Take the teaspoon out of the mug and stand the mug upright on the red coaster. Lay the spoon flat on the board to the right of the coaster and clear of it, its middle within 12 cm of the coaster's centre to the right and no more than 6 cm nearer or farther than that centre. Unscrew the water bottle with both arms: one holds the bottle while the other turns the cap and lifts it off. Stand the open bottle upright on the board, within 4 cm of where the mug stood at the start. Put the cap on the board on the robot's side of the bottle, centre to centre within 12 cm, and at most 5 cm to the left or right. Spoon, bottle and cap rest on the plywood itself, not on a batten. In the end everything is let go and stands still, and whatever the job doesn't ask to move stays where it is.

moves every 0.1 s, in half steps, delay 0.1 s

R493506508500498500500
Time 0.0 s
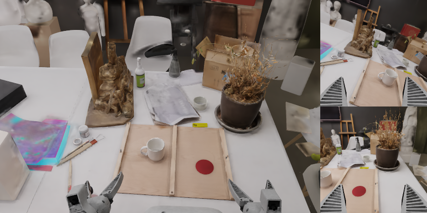C540 R579698387502533594600499498119e556661224 L454700391506535593594468506119e462661226

R483510515497496499500
R466522534497490499500
R454526551497486499500
R436538567496480497500
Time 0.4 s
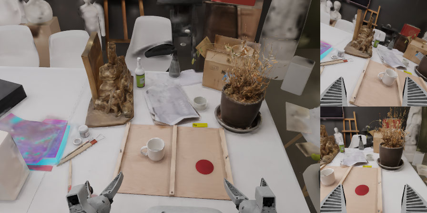C540 R575702391498535594600499503119e558668228 L454700391506535593594468506119e462661226

R426540579495476496500
R423542585495474496500
R424540587496476497500
R424540587496476497500
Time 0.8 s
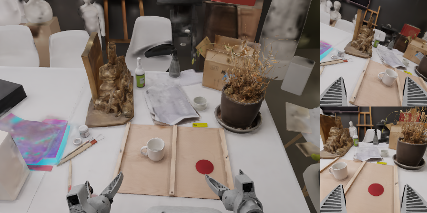C540 R559712405483540590598498519119e567686245 L454700391506535593594468506119e462661226

R425542586495476496500
R426542588495476496500
R426542588495476496500
R426540588495476496500
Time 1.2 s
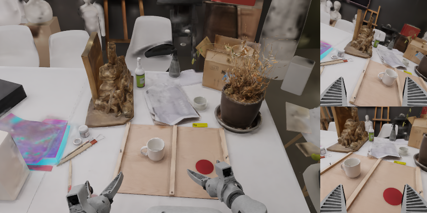C540 R543722421469544584594498535119e572698267 L454700391506535593594468506119e462661226

R426540588496476497500
R428540587496476497500
R428540587496476497500
R429538589496478497500
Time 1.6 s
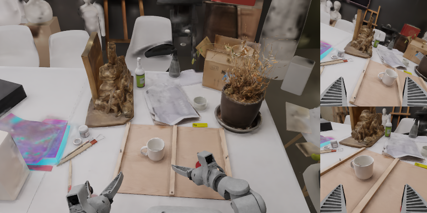C540 R529732435458548577587498549119e575702288 L454700391506535593594468506119e462661226

R429536589496478497500
R438528580496480497500
R448520570497482499500
R463512551497488499500
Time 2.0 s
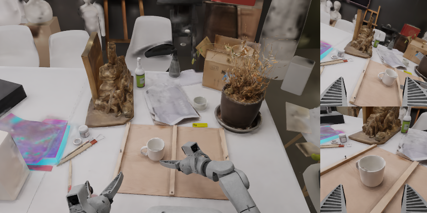C540 R513742451446552566577499564119e574700312 L454700391506535593594468506119e462661226

R476504535500494500500
R484498517
R494498505
R496498500
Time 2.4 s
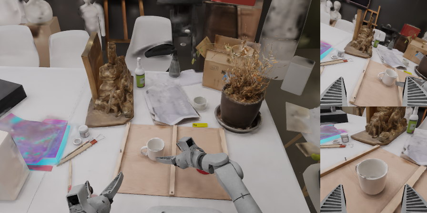C540 R509744457444553564574499567119e573698320 L454700391506535593594468506119e462661226

hold
hold
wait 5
R495506507
R487512514
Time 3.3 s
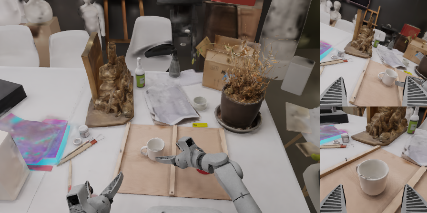C540 R508744457443553563574499567119e572697321 L454700391506535593594468506119e462661226

R473524530
R464532544
R461532550
R459530551
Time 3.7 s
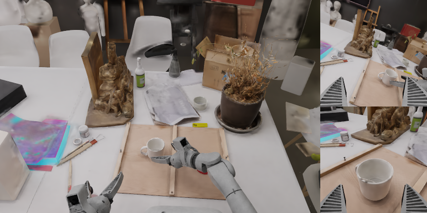C540 R503749461443553563574500568119e568696325 L454700391506535593594468506119e462661226

R466524543
R474518536
R484510526
R491504518
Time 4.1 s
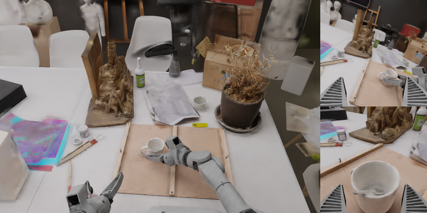C540 R496756470443553563574500567119e561690334 L454700391506535593594468506119e462661226

R497502511500500500460
R501500506499500498460
R501498502500500500460
R500500500500500500460
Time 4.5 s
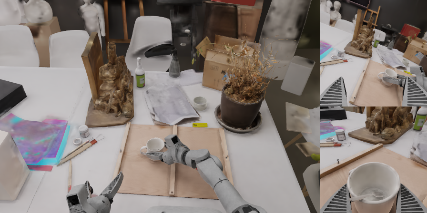C540 R495756471443553563574500567098e559689336 L454700391506535593594468506119e462661226

R500500500500500500460
R501500502502500499460
R500492500
R500486500
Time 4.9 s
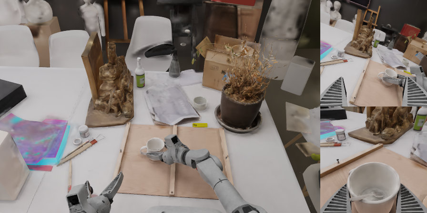C540 R495756471443553563574499568098e559689336 L454700391506535593594468506119e462661226

R504474500
R506464499
R524460494
R540462490500502500490
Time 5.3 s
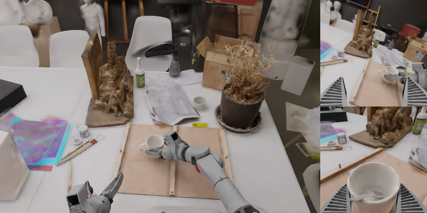C540 R495749471443553563573499568098e561690335 L454700391506535593594468506119e462661226

R569478482498506501490
R586488475
R605502468499504498490
R614506468499506498490
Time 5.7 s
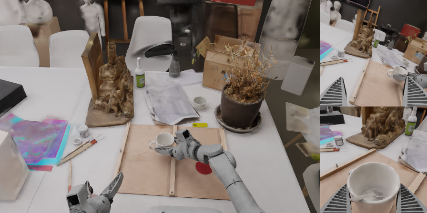C540 R509744468444552564575499566098e569693330 L454700391506535593594468506119e462661226

R617508464498506501490
R614508463498506501490
R615508465
R612506464499504498490
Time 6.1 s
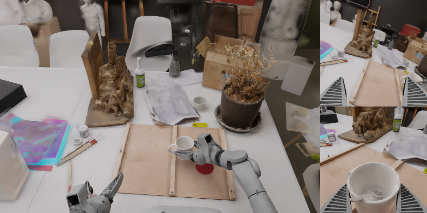C540 R532744463447552566578500563098e580696322 L454700391506535593594468506119e462661226

R602512470
R586518471500504500490
R563528478
R543540482
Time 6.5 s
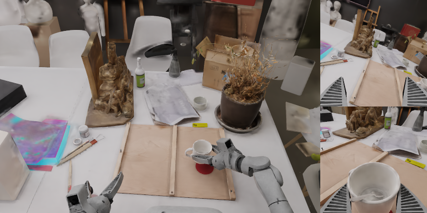C540 R551746458449553568580499561098e588697316 L454700391506535593594468506119e462661226

R520538490
R510534497
R502526499
R499518498
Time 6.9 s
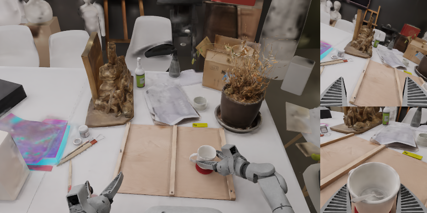C540 R556753456449553568580499560098e589697314 L454700391506535593594468506119e462661226

R501506502
hold
hold
R499498503
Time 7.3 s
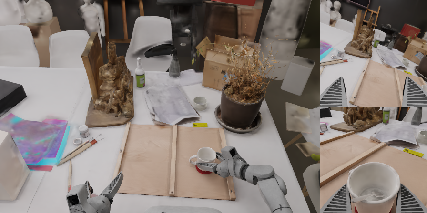C540 R556755456449553568580499560098e589697314 L454700391506535593594468506119e462661226

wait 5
R500500500500502500523
R500500500500502500523
R503496494500500500522
R509498486
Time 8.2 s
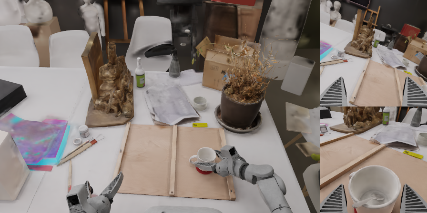C540 R555754456449552568580499560117e589697314 L454700391506535593594468506119e462661226

R518488475
R524482463
R526476455495506498500
R523472450493510499500
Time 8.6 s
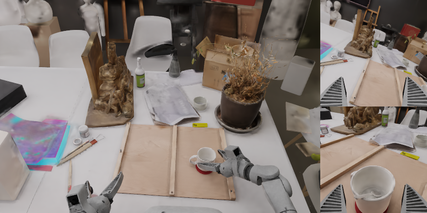C540 R559749452450552569580498559119e591697309 L454700391506535593594468506119e462661226

R513468455492520497500
R506470459488528495500
R489466465485536497500
R486464473484542495500
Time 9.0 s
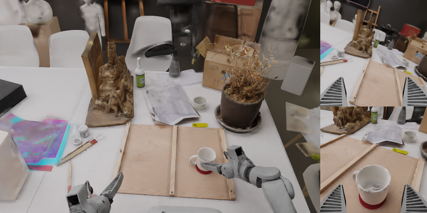C540 R562742445463558573589499545119e588699302 L454700391506535593594468506119e462661226

R479466477487536496476
R480462483490530498476
R486472491493522499471
R488480495496514500482
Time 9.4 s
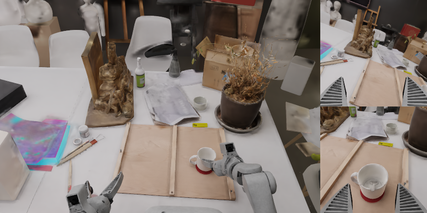C540 R560736441484566574597499522088e573701303 L454700391506535593594468506119e462661226

R496490497497506499493
hold
hold
hold
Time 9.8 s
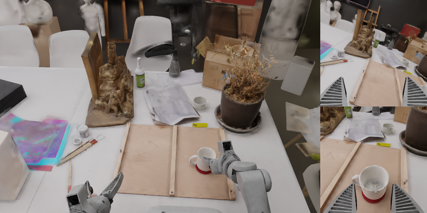C540 R559734441487566574598499518074e568701305 L454700391506535593594468506119e462661226

hold
hold
R501506502500500500477
R502510504500500500477
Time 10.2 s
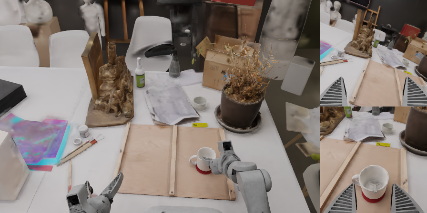C540 R559734441487566574598499518067e568701305 L454700391506535593594468506119e462661226

R502522508500500500467
R501532511500500500479
R501538511498500501481
R503540510497500499491
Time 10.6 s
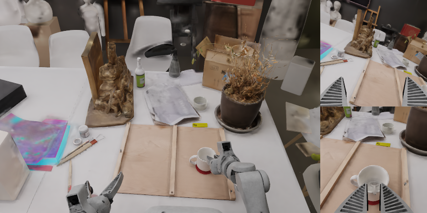C540 R559738443487566574598499518023e568701304 L454700391506535593594468506119e462661226

R502528508500500500495
R501516506
R504512503500500500492
R504510498497500499492
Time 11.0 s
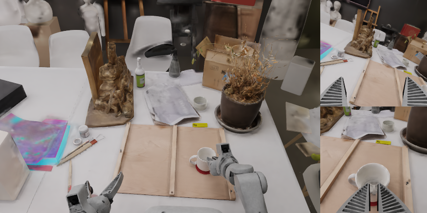C540 R559742445487565574598499518012e568701304 L454700391506535593594468506119e462661226

R502506499
R502504499
R502504499
R502504499
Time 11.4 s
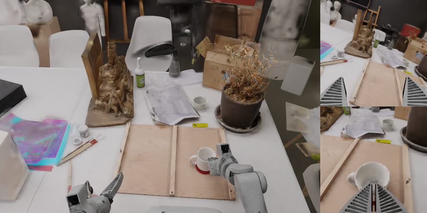C540 R559743445487566574598499518006e568701305 L454700391506535593594468506119e462661226

hold
hold
hold
R501494497504500500500
R502488495508500503500
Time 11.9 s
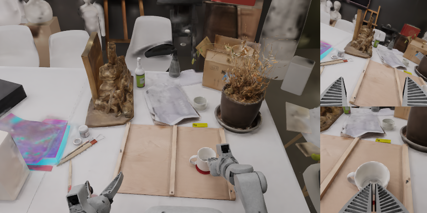C540 R560743445487566574598499518006e568701303 L454700391506535593594468506119e462661226

R502474486515500503500
R501462479522500504500
R501454472528500506500
R506450468531500507500
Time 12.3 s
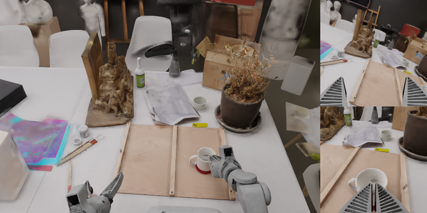C540 R561736443487555582598498517006e568702294 L454700391506535593594468506119e462661226

R515458472528502506500
R526468480523506506500
R540484495513512504500
R553500506508516503500
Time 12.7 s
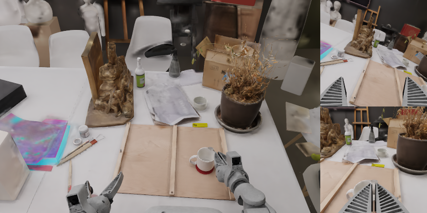C540 R565727440488539591599498514006e568701279 L454700391506535593594468506119e462661226

R552518518504514503500
R549534520501512502500
R533548521501510502500
R520560521503506501500
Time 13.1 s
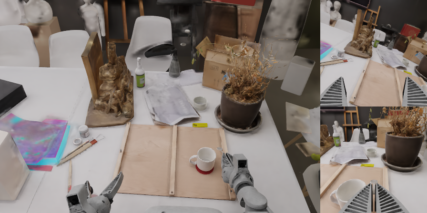C540 R574731442495537593600499506006e566701279 L454700391506535593594468506119e462661226

R509562518
R504554516
R501536511
R500522509
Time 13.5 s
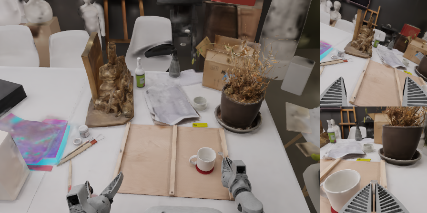C540 R577744446497536593600499503006e565701282 L454700391506535593594468506119e462661226

R498508505
R497498504
R497494504
R496494502
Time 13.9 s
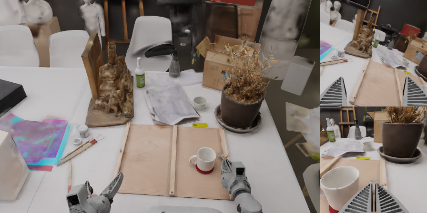C540 R577747447498536593600499503006e565701283 L454700391506535593594468506119e462661226

R498496501
R498496501
R498496501
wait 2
R500506500
R499514498
R500532496
R501544493
R502546490
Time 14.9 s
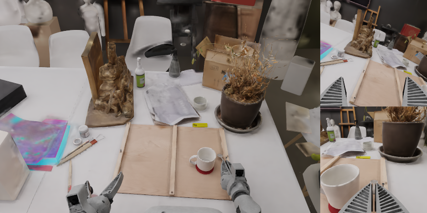C540 R577750446498536593600499503006e564701283 L454700391506535593594468506119e462661226

R501542488498498501500
R498538488
R502538486
R502530487
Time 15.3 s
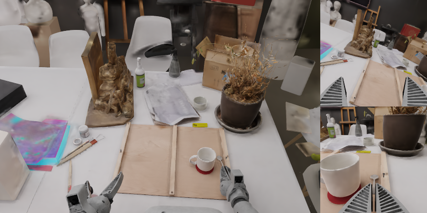C540 R577758444497536593600499504006e564701283 L454700391506535593594468506119e462661226

R502522490
R501514493499500498512
R502510495499500498512
R500508496498500501507
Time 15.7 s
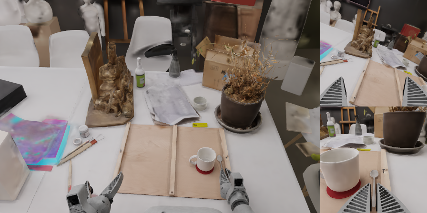C540 R577760443497536593600499504013e564701283 L454700391506535593594468506119e462661226

R502508495
R502508495
R502506495
R503506496
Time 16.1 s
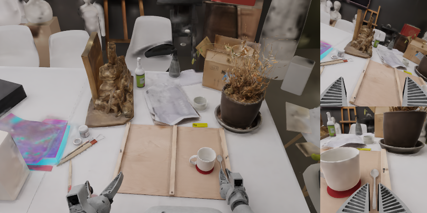C540 R577761443497536593600499504017e564701283 L454700391506535593594468506119e462661226

hold
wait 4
R501492493 L500494500
R501484484 L500486500498502501500
R495464469500498500506 L501482502495512507490e440516506
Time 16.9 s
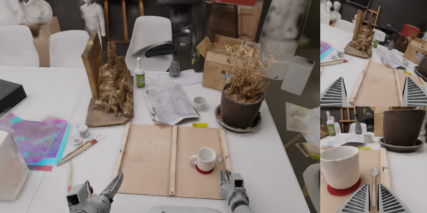C540 R577760442497536593600499504017e564701281 L454699391506535593595468506119e460662227

R492454455500498500506 L503478505492520515490e414534520
R469452444502492499515 L511480508487536527488
R447456437500486500512 L512484510483546532493
R413470437500480500517 L515484517482552534489
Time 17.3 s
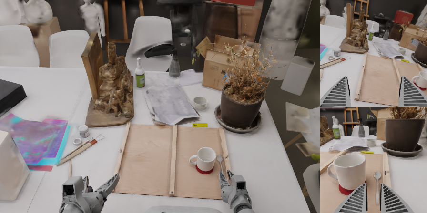C540 R573751433493536593600499507030e565699271 L453698390516545588598480492102e444668234

R392480439500474500512 L507486521481556541493
R381486440500470500517 L499488523482556543488e238380652
R380484443502470499513 L492496515477564550492e252302651
R378484444502470499517 L489494514472570555489e293266673
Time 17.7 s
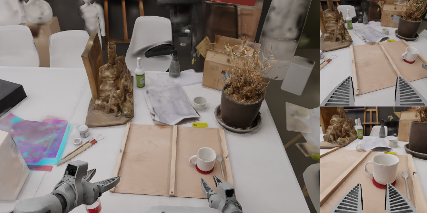C540 R551747421476536590597500526052e567695261 L456697392532560573593497462085e410670259

R378484444502470499512 L495492516471574558493e349248687
R379484446502470499517 L502492512470578559488e406244688
R378484446502470499513 L502494512470576559492e461260685
R378484446504470498518 L506500508469576557489e505298678
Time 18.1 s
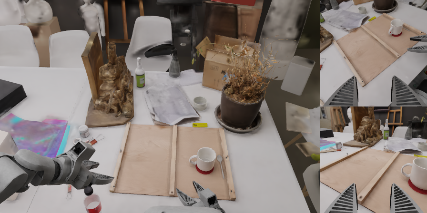C540 R525745410457535583589500546073e570693256 L454696394535579549570513429069e385637284

R379484446502470499512 L508504503474572550493e520400661
R431488471502482499506 L509506500479546533500e519468628
R431486475503484501512 L494474523484548538492e516478652
R398484460503476501512 L487460536483562549492e522422676
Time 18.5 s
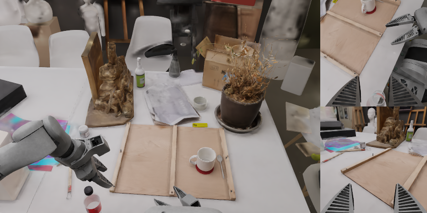C540 R507743401444535575580500559087e571693254 L456702392530592525542511410059e386619304

R379482450502470499517 L483452536479580558500e541348700
R381482454504470498512 L476442535477600568500e569290710
R382478455504470500517 L465436527479622572500e580250688
R382482455504470500512 L452432516481644575500e590226669
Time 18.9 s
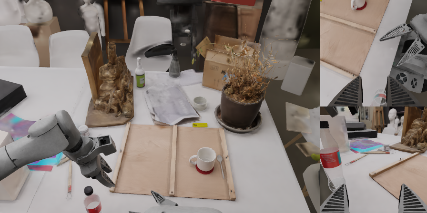C540 R480740389429534561565500576111e571694257 L459706394527595518528510404050e387620316

R397486461504474498506 L436428502487668574500e587218633
R410486470502478499500 L417424487494690575500e583216599
R437486483503486501500 L395428471498712575500e577222570
R460488492503492501500 L368432458507730575500e573232545
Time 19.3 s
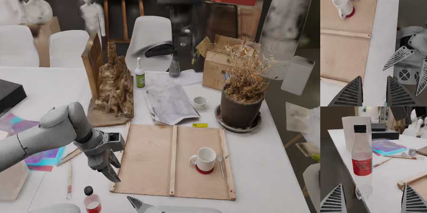C540 R460739379419534548551499586119e569697263 L466705399529595512505511401050e388616326

R480494497 L338436444515746576500e565248520
R493496504 L312444433520760573500e558266504
R497496504 L289450423525768570500e554286490
R497494504 L271456419531774565500e551306480
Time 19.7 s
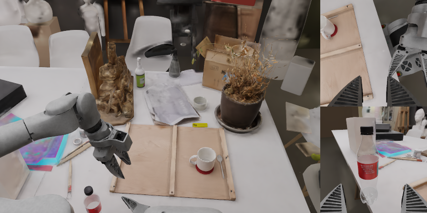C540 R457738378418534546549499587119e568697264 L472702400529596505464515408050e391606334

R497496504 L257462414532768562500e544330472
R497496504 L248464414531756556500e536360465
R496496502 L254472414525726552500e527388461
L270480410518696547500e521410462
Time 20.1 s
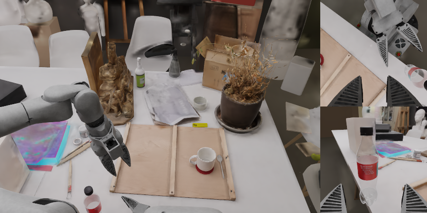C540 R457738379418534546549499587119e568697265 L469700399522597502420520444050e395593337

L297486414509658543500e514432466
L331488421501616538500e509450470
L371488439496576527500e507466478
L432486470498536514500
